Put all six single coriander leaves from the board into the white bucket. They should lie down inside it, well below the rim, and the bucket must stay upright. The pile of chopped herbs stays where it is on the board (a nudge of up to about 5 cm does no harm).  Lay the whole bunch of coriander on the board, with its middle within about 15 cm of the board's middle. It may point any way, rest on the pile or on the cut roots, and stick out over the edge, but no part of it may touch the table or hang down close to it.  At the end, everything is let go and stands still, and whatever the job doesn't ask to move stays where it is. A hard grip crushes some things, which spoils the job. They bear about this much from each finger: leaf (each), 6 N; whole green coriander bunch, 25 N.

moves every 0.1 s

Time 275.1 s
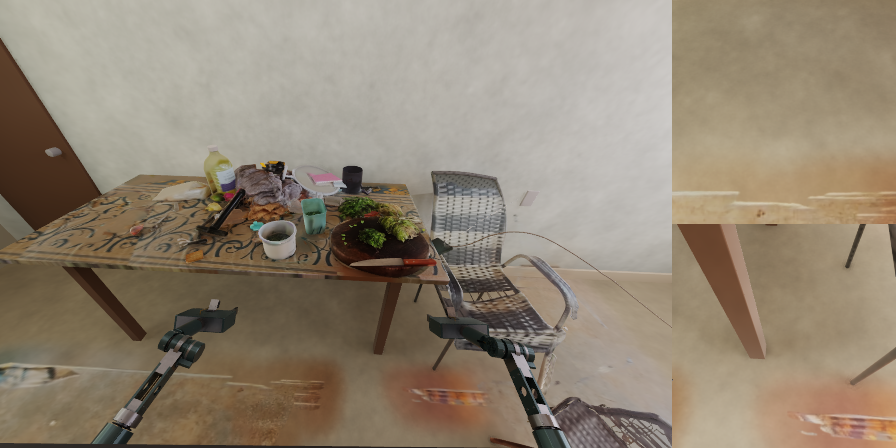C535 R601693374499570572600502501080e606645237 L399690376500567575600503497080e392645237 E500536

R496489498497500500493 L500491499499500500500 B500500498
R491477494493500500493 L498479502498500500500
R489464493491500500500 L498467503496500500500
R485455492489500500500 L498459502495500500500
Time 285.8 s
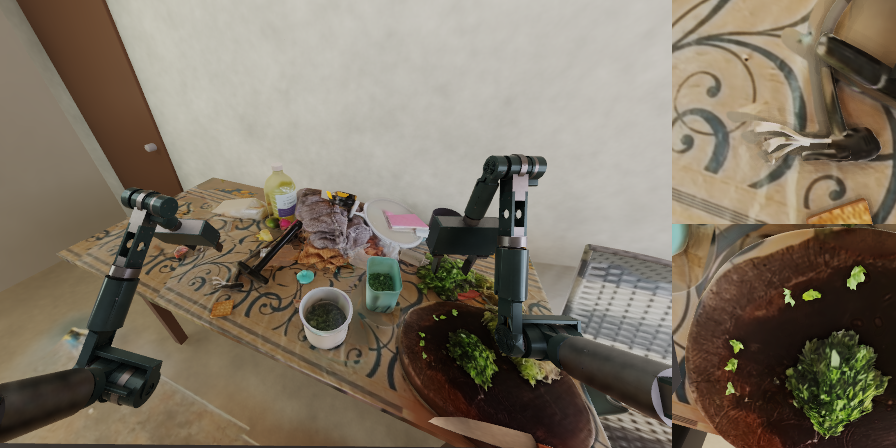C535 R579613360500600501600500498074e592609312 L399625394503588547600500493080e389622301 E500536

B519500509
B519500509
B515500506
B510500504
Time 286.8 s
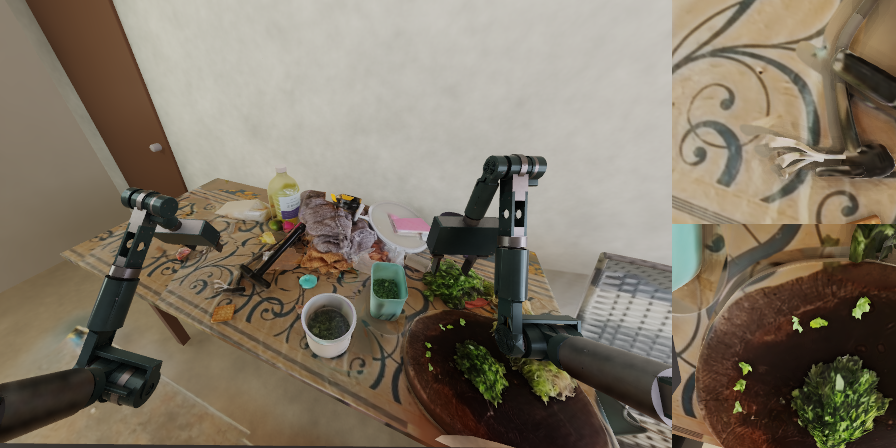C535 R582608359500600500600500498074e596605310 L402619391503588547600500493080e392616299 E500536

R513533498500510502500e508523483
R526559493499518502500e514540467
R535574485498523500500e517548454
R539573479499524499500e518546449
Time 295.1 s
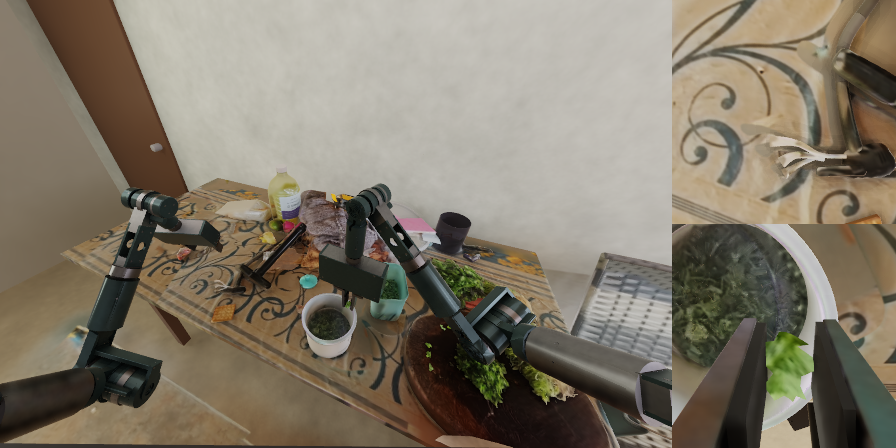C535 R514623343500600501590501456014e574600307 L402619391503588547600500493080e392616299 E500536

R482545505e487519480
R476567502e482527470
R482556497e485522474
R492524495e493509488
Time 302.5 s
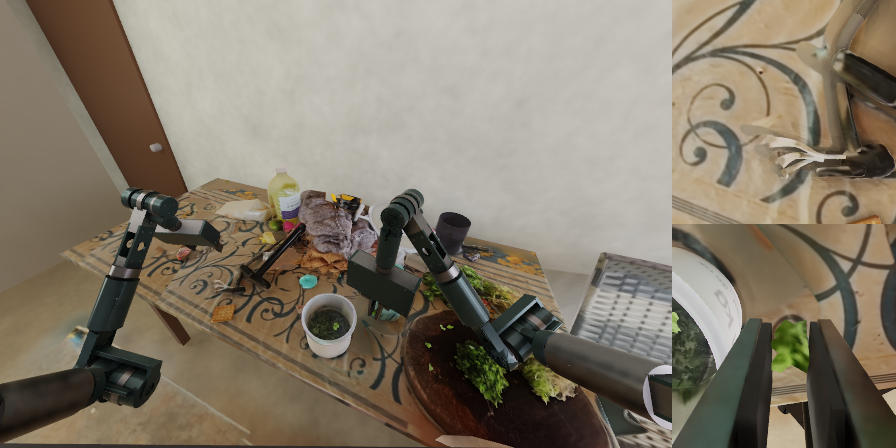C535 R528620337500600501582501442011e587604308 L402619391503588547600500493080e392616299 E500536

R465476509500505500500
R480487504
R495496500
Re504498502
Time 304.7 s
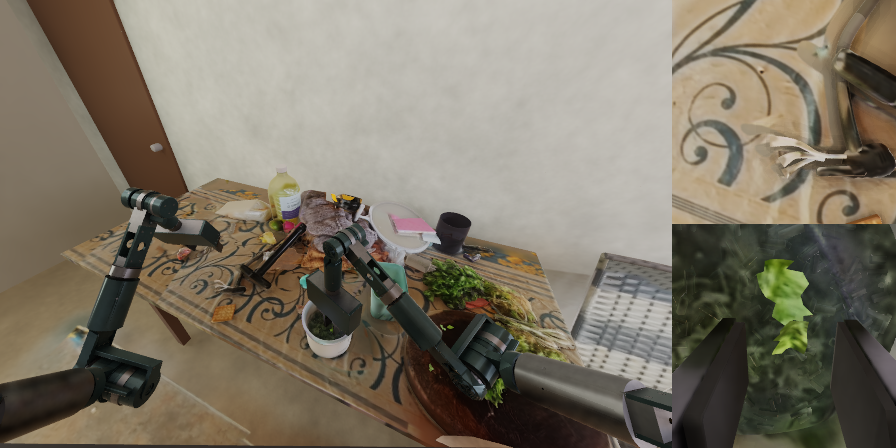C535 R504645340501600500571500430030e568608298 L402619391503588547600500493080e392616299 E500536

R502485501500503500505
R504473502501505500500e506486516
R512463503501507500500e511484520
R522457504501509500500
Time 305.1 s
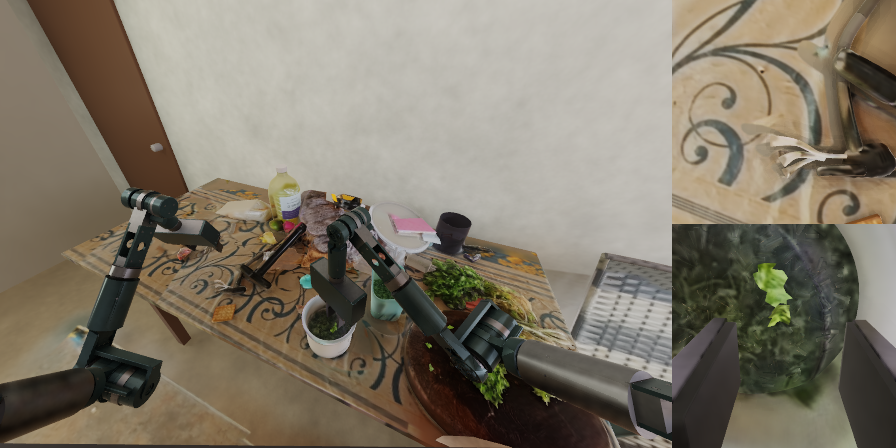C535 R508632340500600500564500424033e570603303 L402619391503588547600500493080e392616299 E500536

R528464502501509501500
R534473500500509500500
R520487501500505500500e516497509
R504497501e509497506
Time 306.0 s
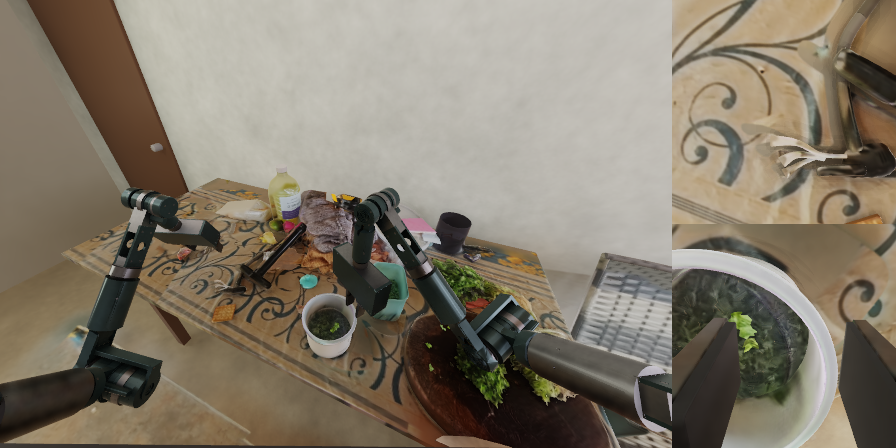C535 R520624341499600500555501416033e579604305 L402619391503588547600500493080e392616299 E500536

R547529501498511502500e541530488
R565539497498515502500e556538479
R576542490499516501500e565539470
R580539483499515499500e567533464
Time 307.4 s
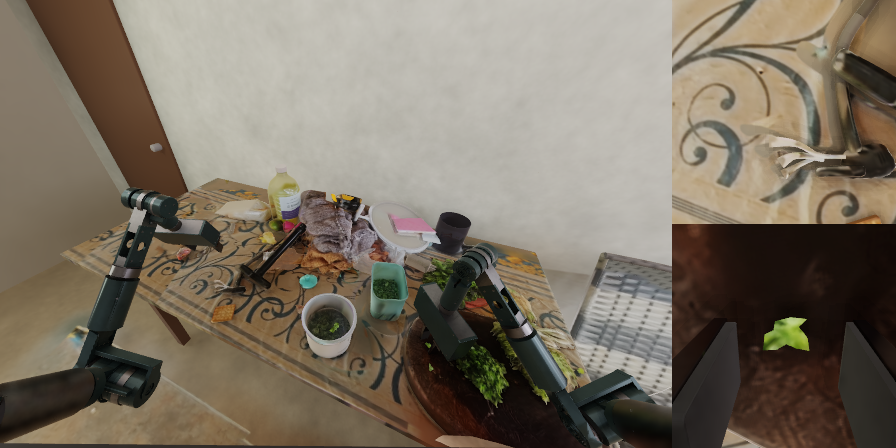C535 R569648331500600501525501403033e621625285 L402619391503588547600500493080e392616299 E500536

R500502501
R500503500
R500503500
R500502500e507496503
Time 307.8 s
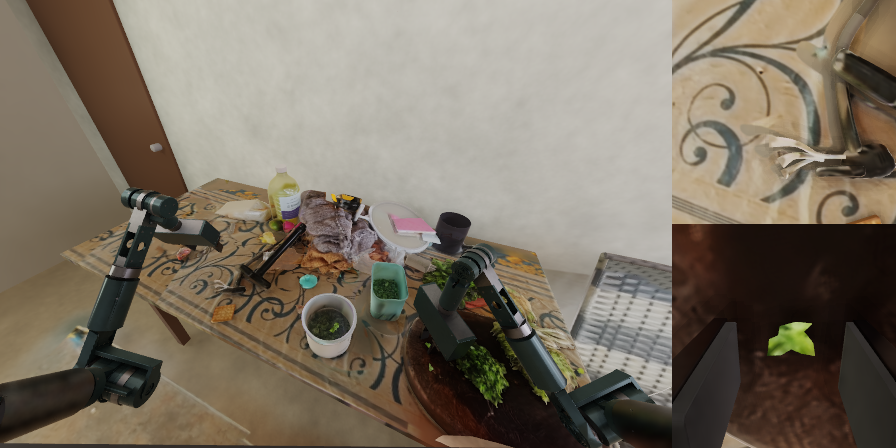C535 R569649331500600501525501403033e621625285 L402619391503588547600500493080e392616299 E500536

R500502500e508495504
R501503500
R500504500
R500503500
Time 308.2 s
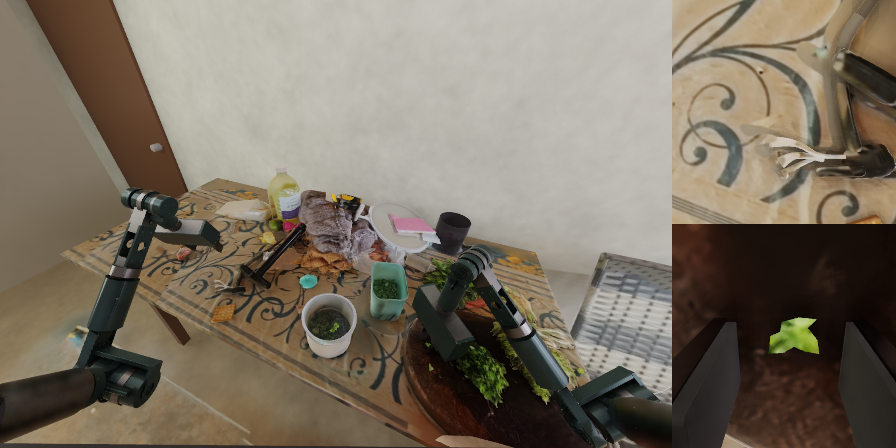C535 R568650332500600501525501403033e623624285 L402619391503588547600500493080e392616299 E500536

R500503500
R500503500e507497502
R500503500e508496503
R500500500
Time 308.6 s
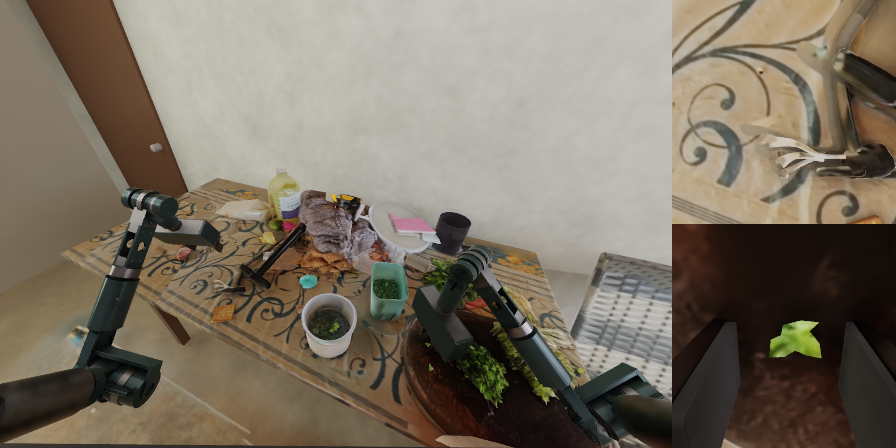C535 R568650332500600501525501403033e624623286 L402619391503588547600500493080e392616299 E500536

R500500500
hold
R500500500
R500499500
hold
R500500500500500500481
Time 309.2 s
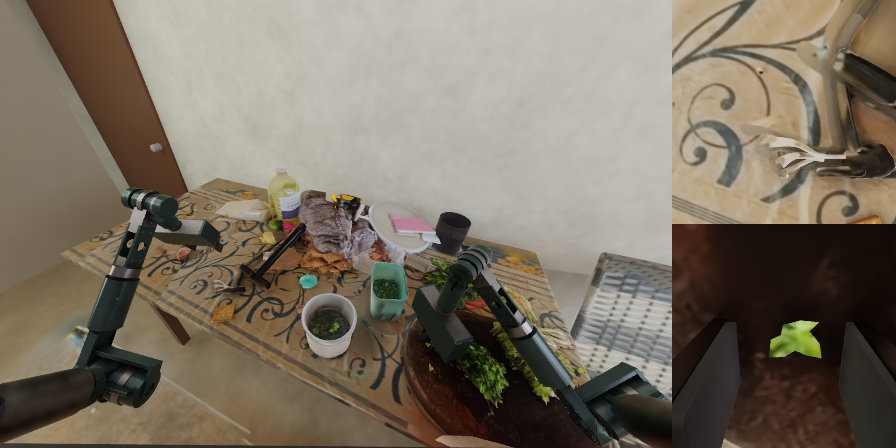C535 R568650332500600501525501403033e624623286 L402619391503588547600500493080e392616299 E500536

R500500500500500500481
R500500500500500500494
hold
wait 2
R493488501
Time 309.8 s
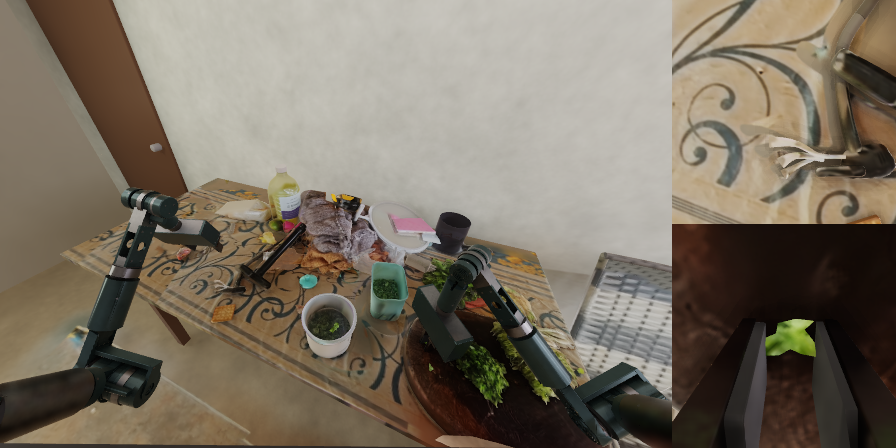C535 R568649332501600501524500403015e623622287 L402619391503588547600500493080e392616299 E500536

R485476503
R472471506
R462470508501499501500
R457471509500498501500
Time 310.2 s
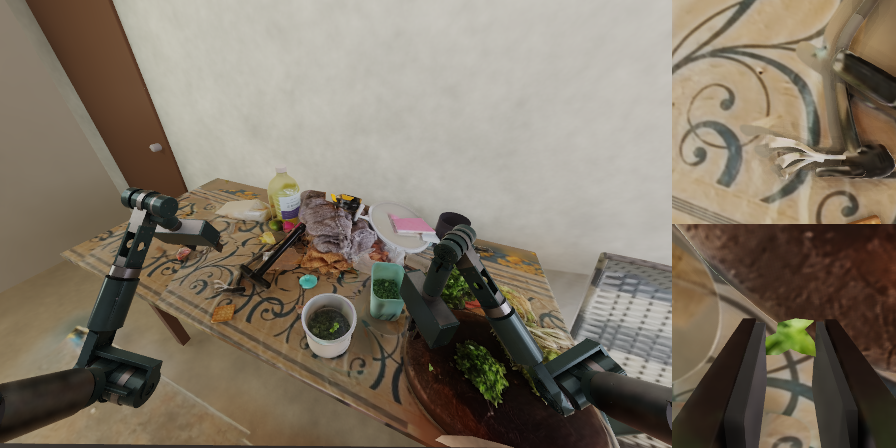C535 R556638334500600501525501403015e611618296 L402619391503588547600500493080e392616299 E500536

R456472508500498500500
R457472508e463478524
R457472508500498501500e464476521
R458472508
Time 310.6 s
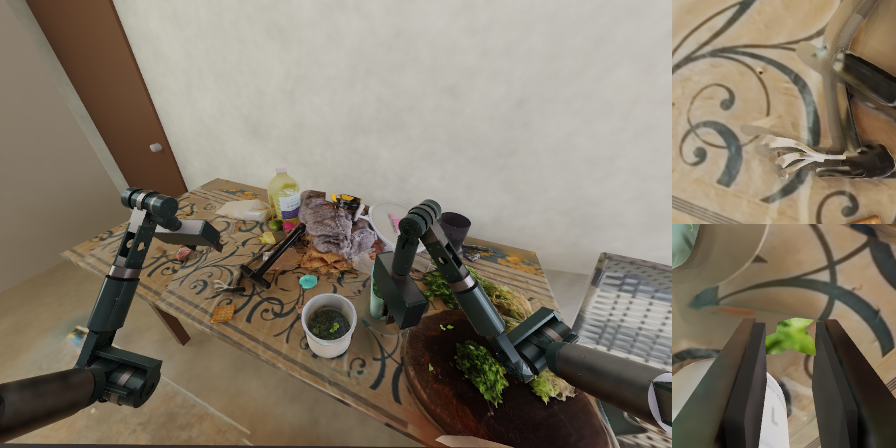C535 R538626338500600500527500404015e594608306 L402619391503588547600500493080e392616299 E500536

R458472508501498500500
R461475507
R464477506500498500500
R479486503
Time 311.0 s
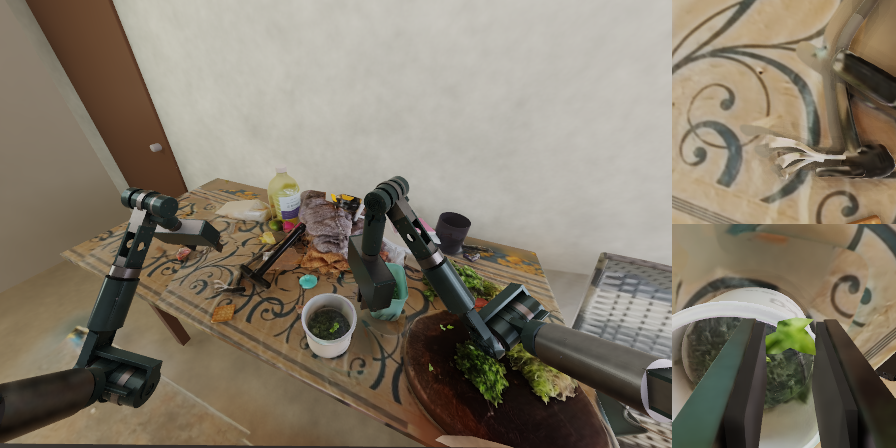C535 R522616340500600501529500404015e581599310 L402619391503588547600500493080e392616299 E500536

R495496500
hold
hold
hold
R493508503e497502498
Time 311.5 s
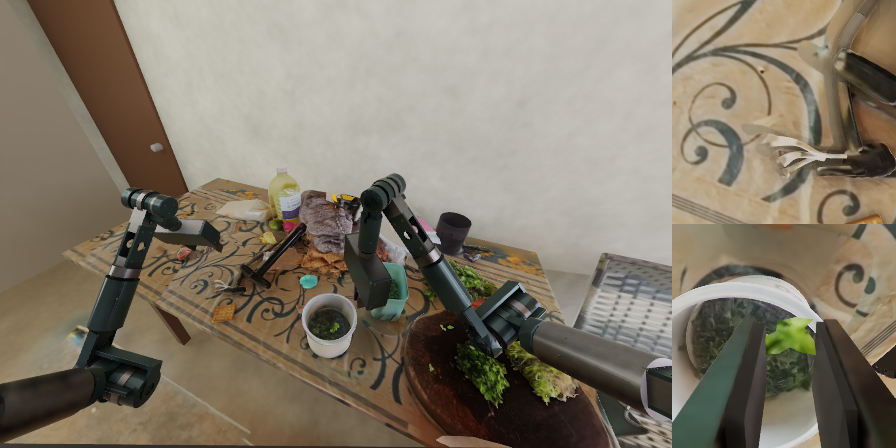C535 R521616341500600501529501404015e578598310 L402619391503588547600500493080e392616299 E500536

R477528511499500501500e488507492
R463550516e480511485
R459561513499498501500e475512481
R465559507499497500500e478511482
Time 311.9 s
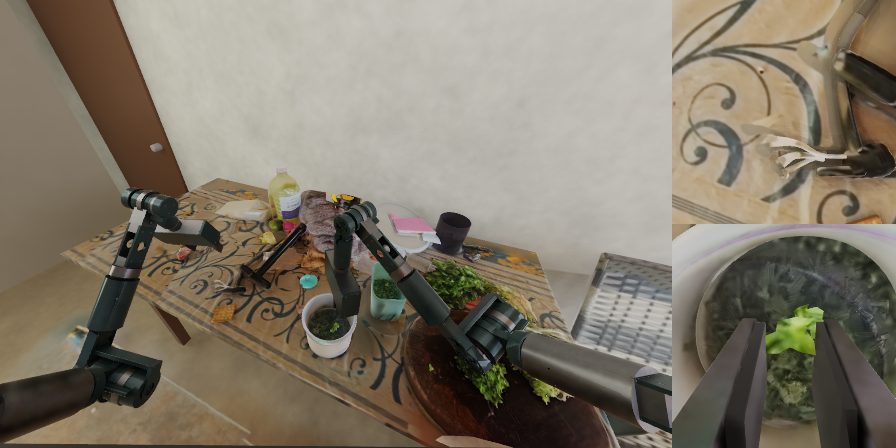C535 R507638348499600501530501405015e572602305 L402619391503588547600500493080e392616299 E500536

R478541501499498499500e485506488
R492515498e494502495
R499502499
hold
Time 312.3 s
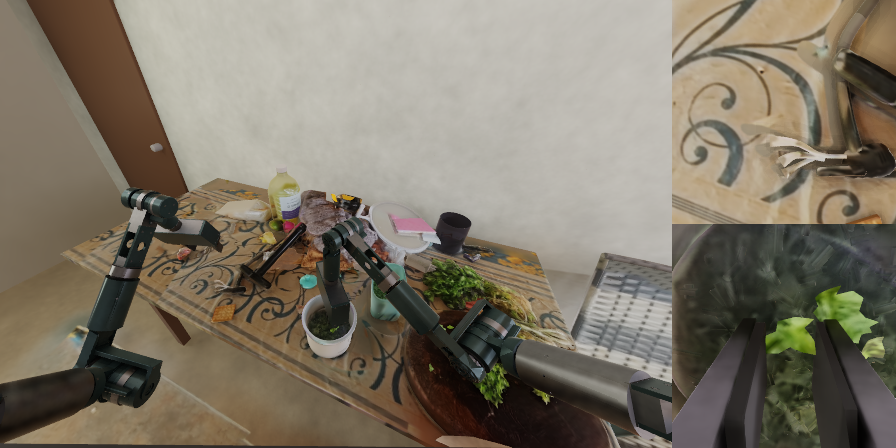C535 R503646347500600500531500405015e568603302 L402619391503588547600500493080e392616299 E500536

hold
hold
R500499500500499500518
R500498500500500500518
R503488499
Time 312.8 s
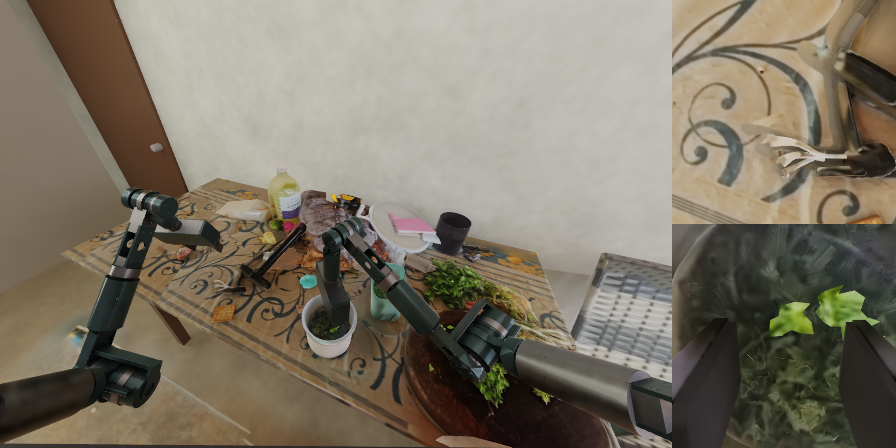C535 R503644347500600500532500405033e569602303 L402619391503588547600500493080e392616299 E500536

R506479498500499500500e509490513
R510468499e514486517
R517461499
R526465499501499500500
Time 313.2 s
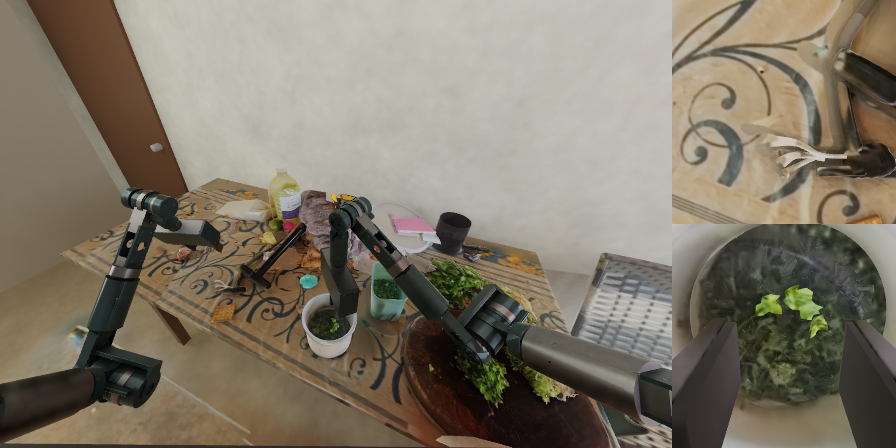C535 R508630346500600500533500406033e573598308 L402619391503588547600500493080e392616299 E500536

R534471500
R537474499501499500500e529495513
R538475500e530494513
R539475501501499499500
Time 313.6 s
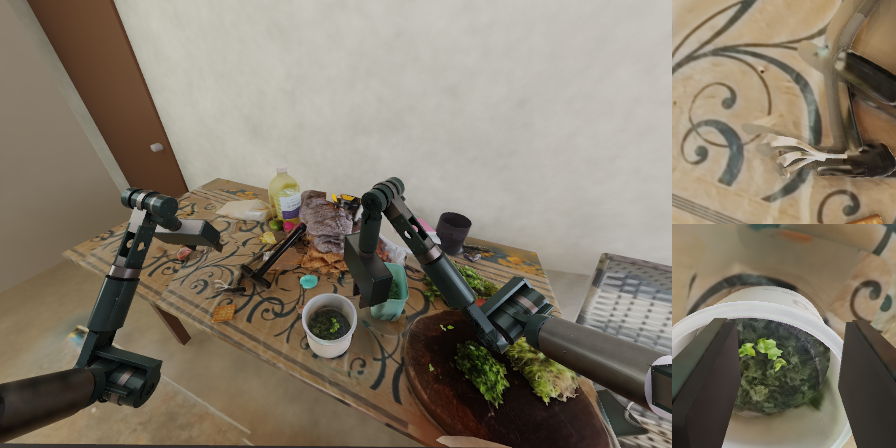C535 R524618345500600500535500406033e584597313 L402619391503588547600500493080e392616299 E500536

R538475500
R535477500
R532479500501499500500
R518489500
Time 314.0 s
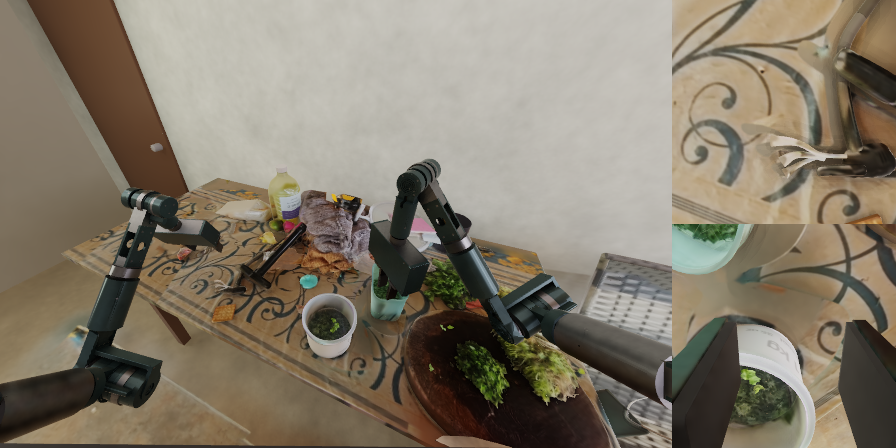C535 R538609344500600501536501407033e592595315 L402619391503588547600500493080e392616299 E500536

R504498501
hold
hold
R507510502499499501500e507509496
R529534508498499504500e526529484
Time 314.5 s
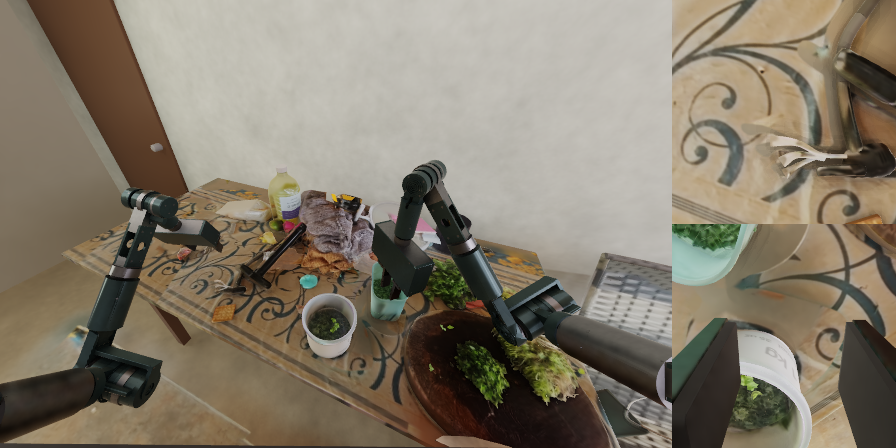C535 R541612346498600501537501407033e596599312 L402619391503588547600500493080e392616299 E500536

R557561511498499505500e548549468
R580577505498498502500e562556451
R591578495499498498500e564549442
R584564488501498495500e556536444
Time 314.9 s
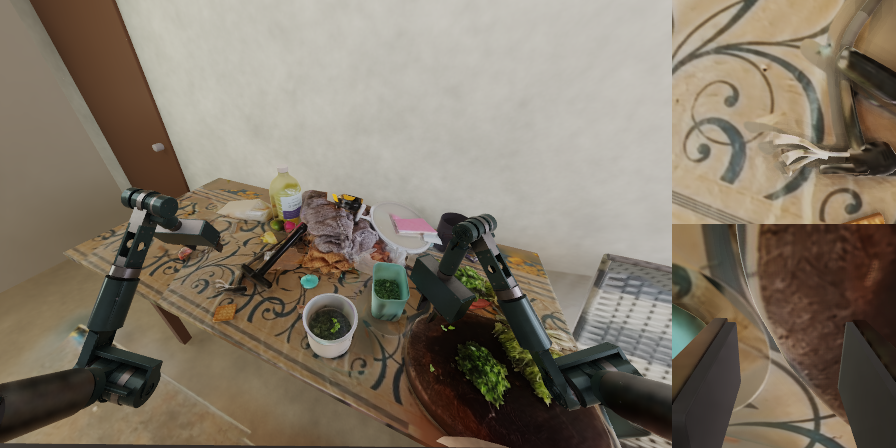C535 R575642347498600500541501409033e618618295 L402619391503588547600500493080e392616299 E500536

R556538488501498495500e535519462
R523515493e514507485
R504503498
hold
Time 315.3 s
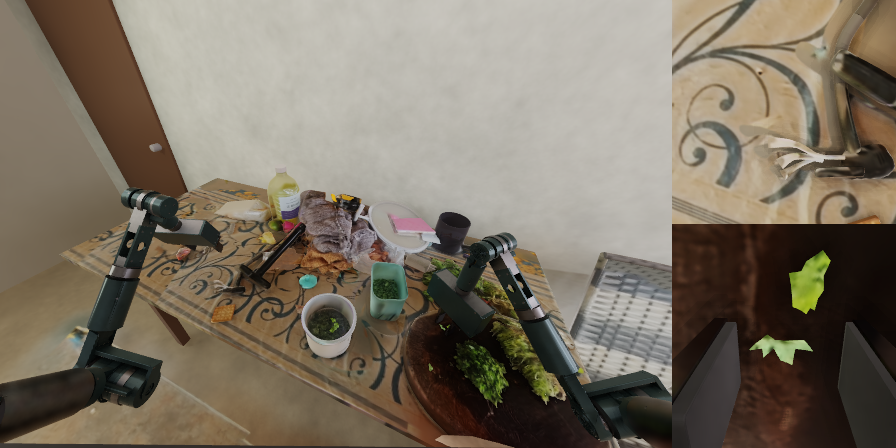C535 R585649345501600500542500409033e626622287 L402619391503588547600500493080e392616299 E500536

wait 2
R499501500
R498502500
R498502500
R498502501
R498503501
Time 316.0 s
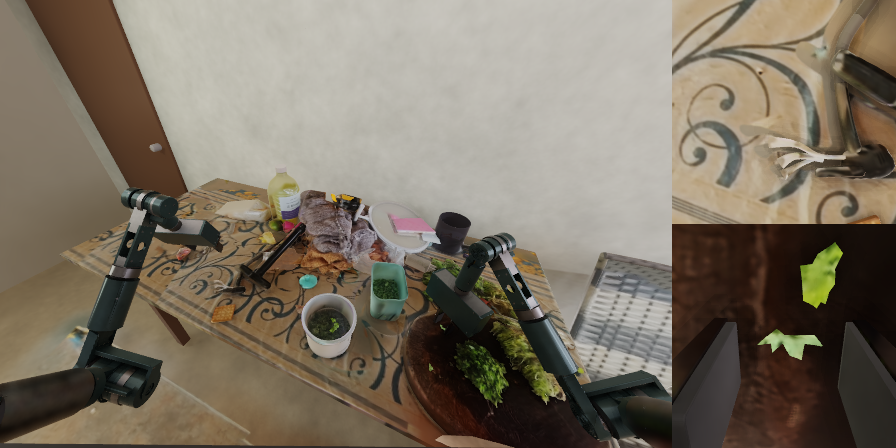C535 R584649345501600501542500409033e626622287 L402619391503588547600500493080e392616299 E500536

R498503500
R499503500
R500503500
R500503499e506498500
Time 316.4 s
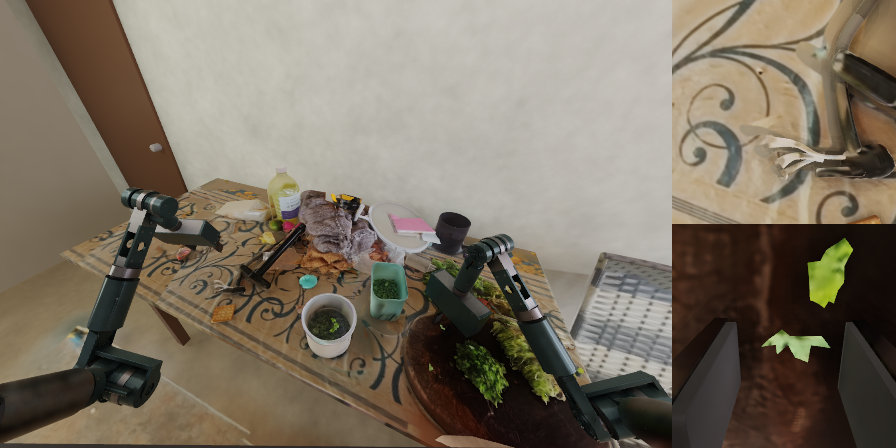C535 R583650345500600501543501409033e626622286 L402619391503588547600500493080e392616299 E500536

R500503499e507497500
R501503500
R500504500
R499504500
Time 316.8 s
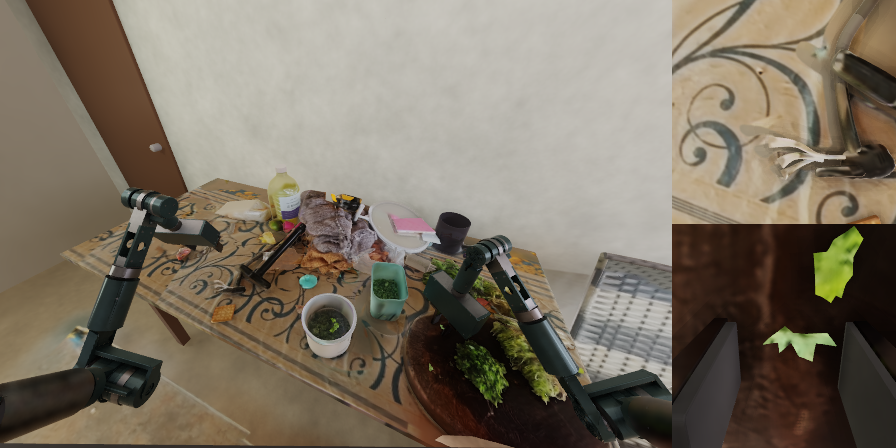C535 R583651345500600501543501410033e627622286 L402619391503588547600500493080e392616299 E500536

R500503500
R500500500
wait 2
R500500499
R500499499
hold
R500499500500500500484
R500500500500500500484
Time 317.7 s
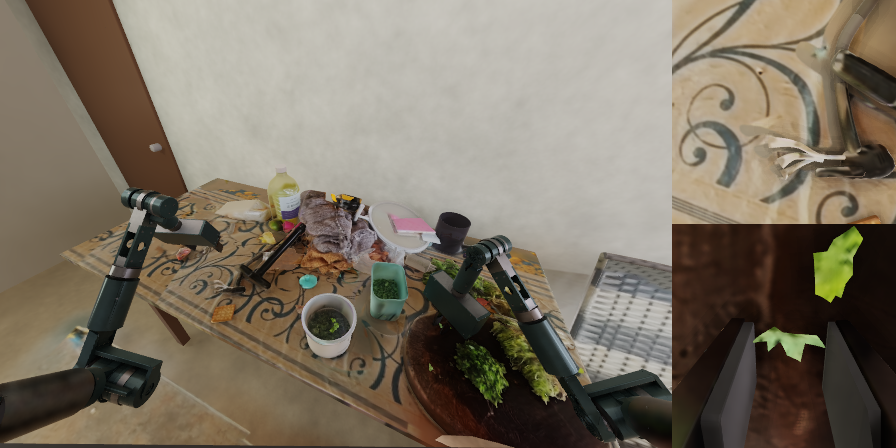C535 R583651345500600501543501410020e627622286 L402619391503588547600500493080e392616299 E500536

R500500500500500500495
hold
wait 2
R492488500
R485476500
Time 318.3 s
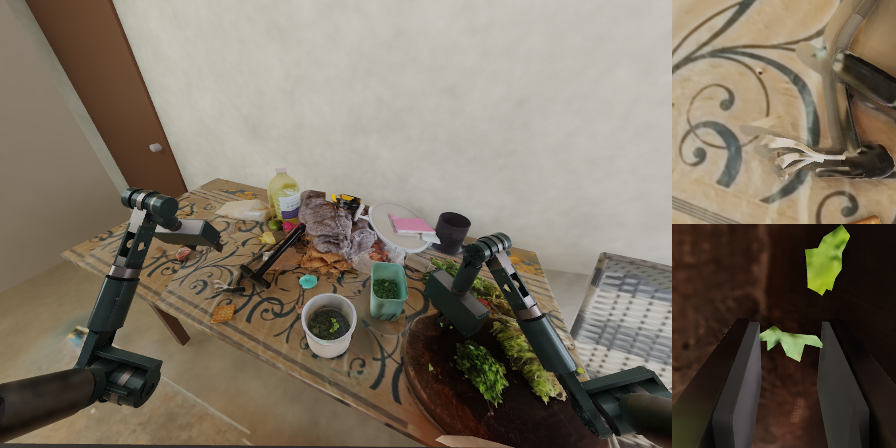C535 R583649345501600500542500409018e627621288 L402619391503588547600500493080e392616299 E500536

R472471501501496500500
R462471501501493500500
R458471501500492501500
R457471500500492501500
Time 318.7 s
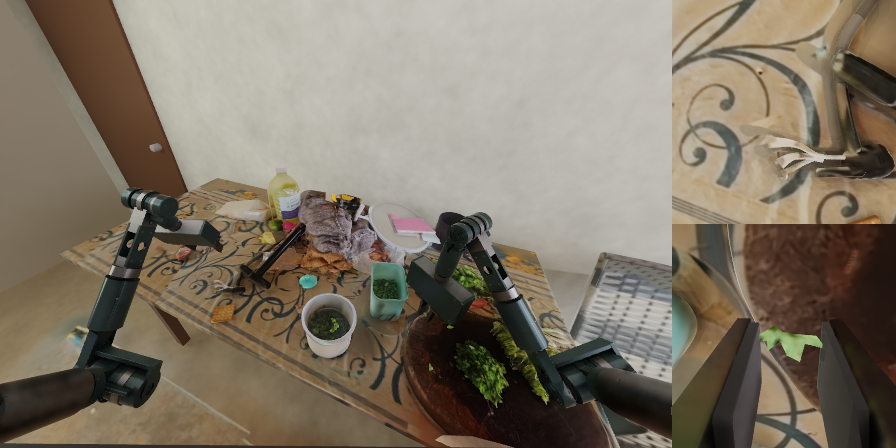C535 R566635345500600501551501414018e613616298 L402619391503588547600500493080e392616299 E500536

R457472500501492500500
R456472500501492500500
R457472500500492500500
R456471501500492501500
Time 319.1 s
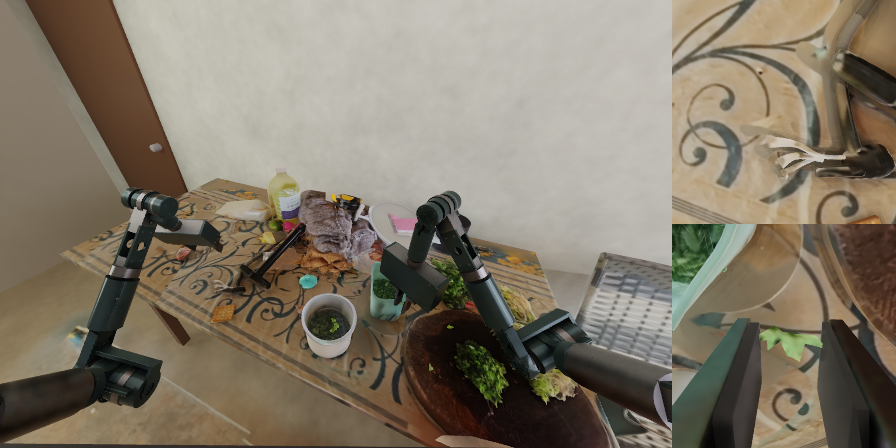C535 R548624345500600501560501420018e598608307 L402619391503588547600500493080e392616299 E500536

R457472500500492501500
R457472499500492500500
R460474499501493500500
R463476500501493500500
